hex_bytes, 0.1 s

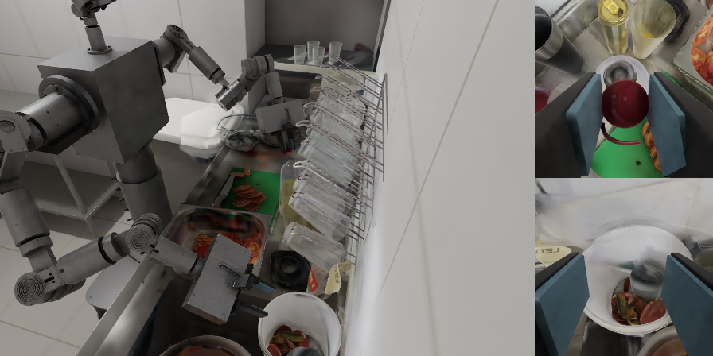R -8 623 366, 84 52 -16, -28 18 -94, 46. L 69 602 915, 23 87 -44, -89 0 -45, 27. Camera 888, 0 63 78, 100 0 0

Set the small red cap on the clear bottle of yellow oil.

8008008008008008006FF8137F181D800800800BA9
